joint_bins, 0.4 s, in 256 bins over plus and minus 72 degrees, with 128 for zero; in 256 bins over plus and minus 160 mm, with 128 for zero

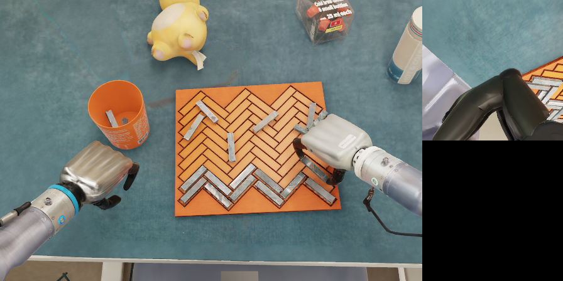R joints 42 -83 4 -96 -63 44 -40, 341 -129 43, -30 32 -90, 70 71 1, 61, tips -37 89 119, -51 138 131, -52 80 88, -62 79 67, -76 79 55. L joints -18 -69 -9 -122 61 50 58, 265 219 87, -18 -29 -94, 86 -51 0, 16, tips 16 97 108, 39 118 131, 41 76 89, 54 80 72, 68 78 57. Camera -3 -3 862, 44 8 -90, 5 -100 -6

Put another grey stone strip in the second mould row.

126 124 127 138 113 125 139 103 128 128 128 128 128 128 128 128 128 128 128 128 128 128 128 128 128 128 128 128 128 128 54 128 128 128 128 128 128 128 128 128 128 128 128 128 128 128
